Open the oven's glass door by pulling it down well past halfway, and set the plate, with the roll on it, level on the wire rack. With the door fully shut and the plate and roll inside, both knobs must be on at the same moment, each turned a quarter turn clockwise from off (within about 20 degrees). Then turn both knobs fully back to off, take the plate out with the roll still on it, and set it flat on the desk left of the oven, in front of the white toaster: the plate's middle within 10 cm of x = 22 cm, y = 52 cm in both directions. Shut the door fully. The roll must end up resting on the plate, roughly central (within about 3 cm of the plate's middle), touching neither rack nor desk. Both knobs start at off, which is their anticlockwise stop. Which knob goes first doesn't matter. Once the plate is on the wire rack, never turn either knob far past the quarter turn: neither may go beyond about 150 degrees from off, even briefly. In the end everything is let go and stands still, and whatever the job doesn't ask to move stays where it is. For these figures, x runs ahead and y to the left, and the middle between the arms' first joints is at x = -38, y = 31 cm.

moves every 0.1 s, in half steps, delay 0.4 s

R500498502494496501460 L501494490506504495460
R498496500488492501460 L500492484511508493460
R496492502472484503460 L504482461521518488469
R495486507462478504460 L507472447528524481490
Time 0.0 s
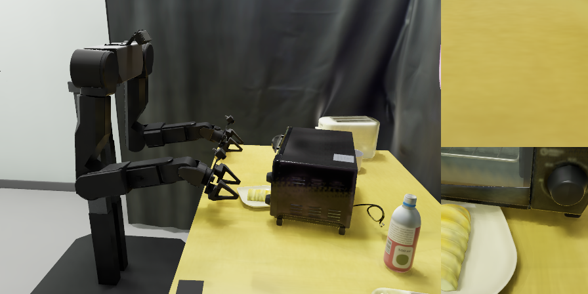C520 R515626511592537490489500401099e394624513 L524632628591540491491497400099e405624650

R493482513456472504474 L512458435534530475500
R493480513452468503490 L515450426537534470500
R495478513450466503500 L516446422537536470500
R495478513450468505500 L515450424537536470500
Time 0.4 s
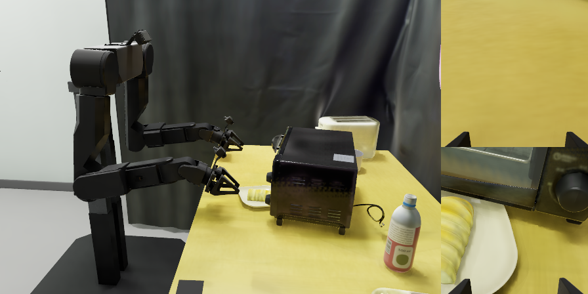C520 R514626512592538493497487401041e394623508 L524630622593536488484508402054e406624651

R500478516452466503500 L515448424537536470500
R502478516452466501500 L515452424539534472500
R499494512450466503500 L515452424539534470500
R500500516450466501500 L514454422537536470500
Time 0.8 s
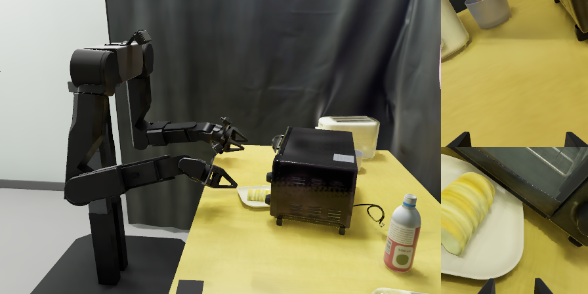C520 R512625515591542500521455414022e395617494 L527621606594522473466537414053e414623656

R500508516450468503500 L513460424539536472500
R498512518452466505500 L515460426539534472500
R500510518454466503500 L517464428539534472500
R499510514454468503500 L517468428542532474500
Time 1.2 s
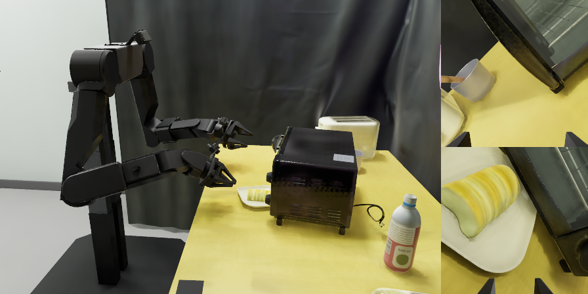C520 R511625518588547506542429443022e400610481 L529610589588513455459566438053e429620660

R499508514462474502500 L518470434542530474500
R501504512472478501500 L518468434538532474500
R503498508482486500500 L517480448532526479500
R504494502490492499500 L519488464526518483500
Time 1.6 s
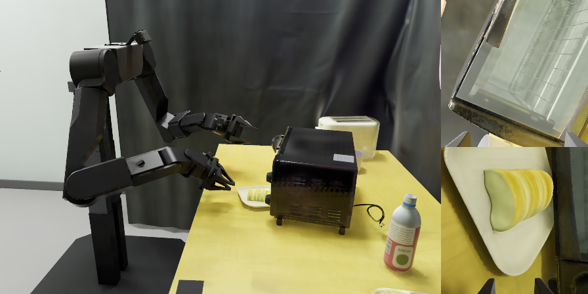C520 R510629522584554508555418483022e407604472 L531600572577510437463588469053e447614662

R504492502496496498500 L514504482519510492500
R506490497 L511506493512504495500
R506490497 L508510501506500497500
R506490499 L506512503
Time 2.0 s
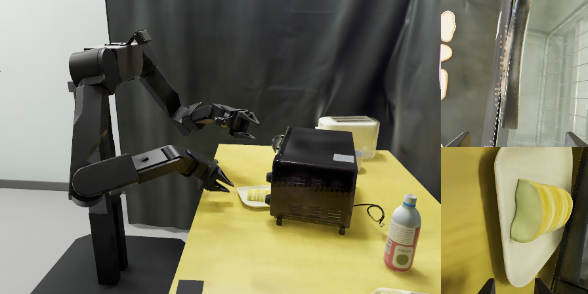C520 R509632524581558509558418505022e412600469 L532592558564513424477597497053e465604660

R506490497 L507512505
R504492498 L507512505
R502496498 L507512505
L507510505
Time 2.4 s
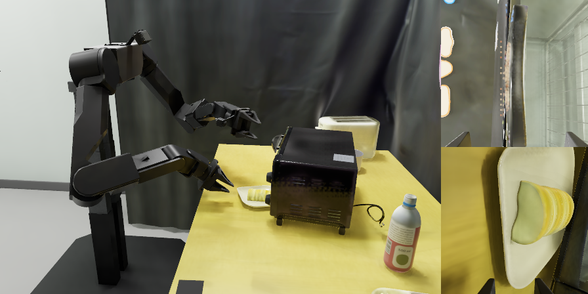C520 R509632524581558509558419506022e413600469 L533591555562515423481598503053e469601659

L504506504
L502504504
hold
hold
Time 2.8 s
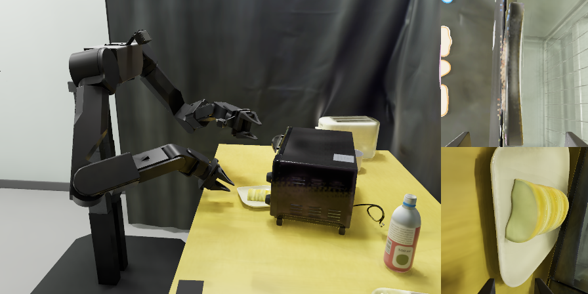C520 R509631524581557509557418506022e413599469 L533592555562516423480598504053e469601659

R512516503500498500500
R524534504500496500500
R528548501498498504500 L517502486
R526552501499500506500 L533504473
R523538508 L550504455
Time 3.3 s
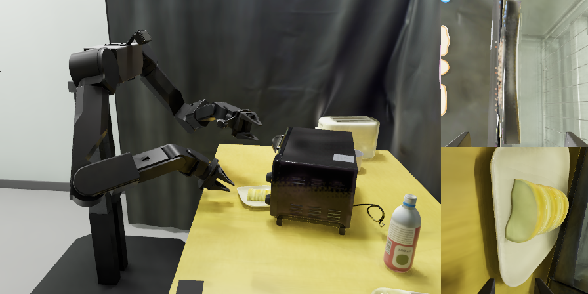C520 R510630524582557510556418507022e413599469 L534593556562516423480598504053e469601659

R523532506 L552502435496504498500
R523528506 L546506437495504492500
R523528508 L541516452497500492500
R519526506 L527520465497500494500
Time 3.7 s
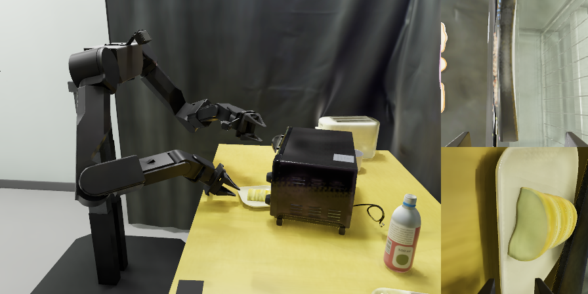C520 R515636524582556511556417510022e417600470 L539594555563517424481598506053e471600657

R517524506 L519514468497500494500
R509518505 L508504475
R505514506 L500500480
R501510506 L494492484
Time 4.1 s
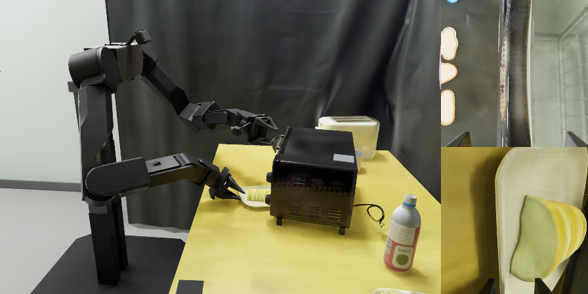C520 R519639525582556511556417509022e420601472 L548594546563510423488599503053e477598648

R501510506 L494490484
R501510506 L494490484
R501510506 L494490484
R500508504502500502478 L495492486498502500460
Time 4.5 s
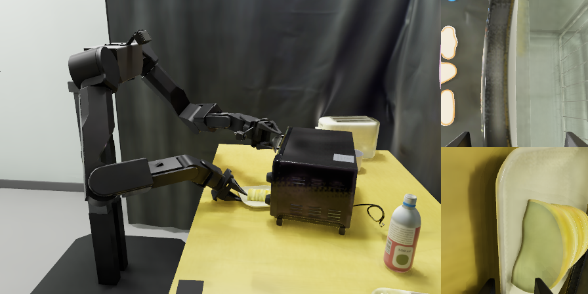C520 R520640525582557511556418509022e421602473 L550597544563509423490599503053e477597645

R500508502502500502478 L497496494498500500460
R500504500500500500491 L498498498500500500473
L496508498502500502492
L496508498500500502492
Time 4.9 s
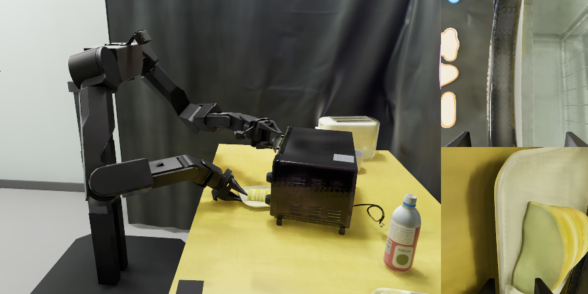C520 R520641525582557511556418509016e421602473 L550596543563508423490599502046e478597645

L498506498500502502492
L498504498
L498506500
L498508500
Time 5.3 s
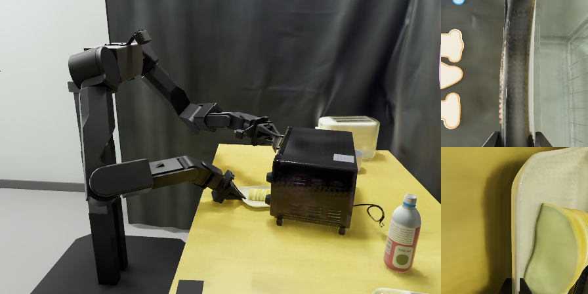C520 R520642525581557511557418509003e421602474 L550594542563507422491600501020e478597644

L498506500
L500504500
hold
L500504500
L498506500
L500504500
hold
L500504500
L500506500
L500504500
R482500506 L500504500
R467500509 L500504500
R451496517 L498506500
R446494519 L500504500
R445478510
R444460504
R439436492 L500504500
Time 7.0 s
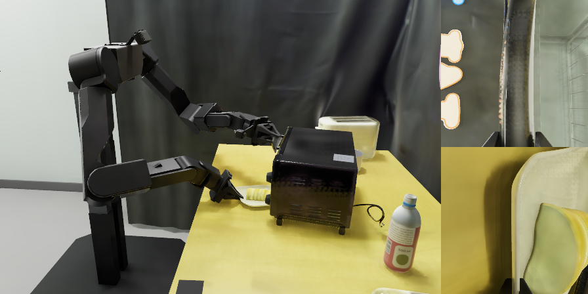C520 R517642527581557511556418508003e419603474 L550594542563507422491600501020e478597644

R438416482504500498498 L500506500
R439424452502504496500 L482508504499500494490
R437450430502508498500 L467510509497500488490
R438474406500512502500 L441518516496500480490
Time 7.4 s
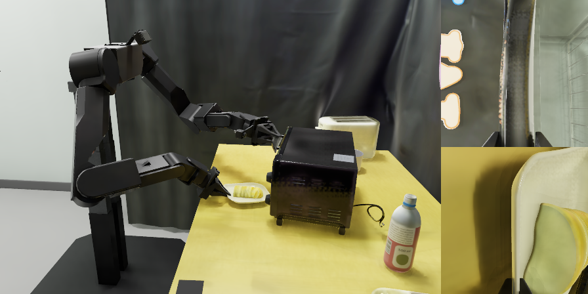C520 R506639528580559511558419510002e412601471 L550594542563507422491600501020e478597644

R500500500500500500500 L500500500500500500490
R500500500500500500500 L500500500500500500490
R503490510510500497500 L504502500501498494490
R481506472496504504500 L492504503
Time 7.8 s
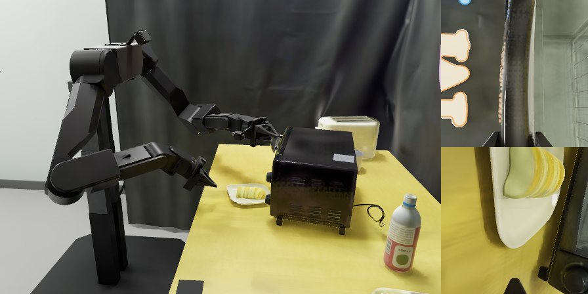C520 R495627517582556507556417505000e401593462 L548594543564502423497600500020e476599645

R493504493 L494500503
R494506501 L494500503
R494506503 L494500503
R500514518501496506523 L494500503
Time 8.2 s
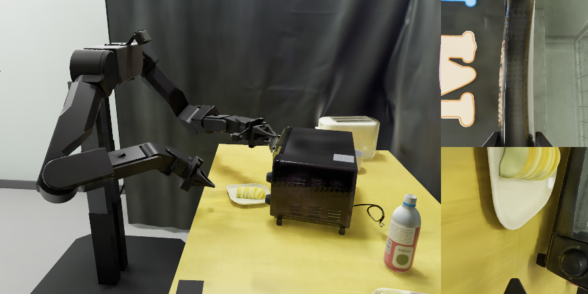C520 R495626515583555507555416505000e398591460 L547594543564501423499600500020e475599646

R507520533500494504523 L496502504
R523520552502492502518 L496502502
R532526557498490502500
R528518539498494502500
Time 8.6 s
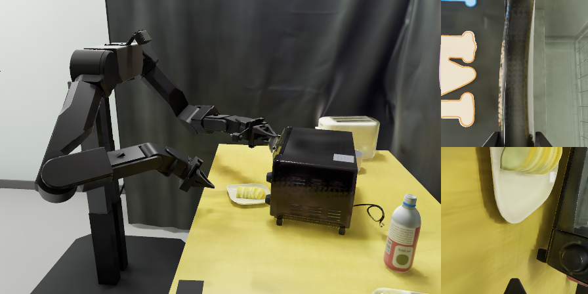C520 R494626515583556506555417505003e399591460 L547594543564500423499600500020e475599646

R518512522
R509506505
R508502501
R508500497
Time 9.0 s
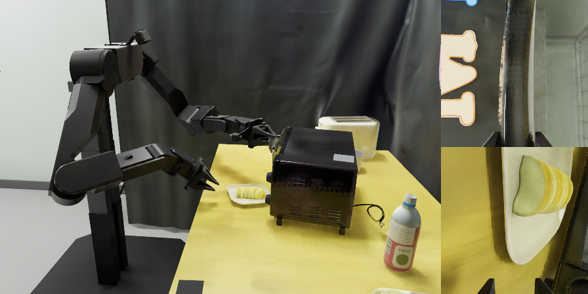C520 R497630524581558511557418508022e403596465 L547594543564500423499600499020e475600646

R508500497
R508500497
R508498497
R506498497
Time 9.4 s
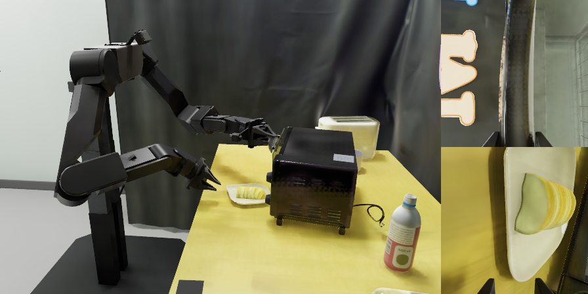C520 R498631526580558512558419508022e405598467 L547594543564500423499600499020e475600646

hold
hold
hold
hold
hold
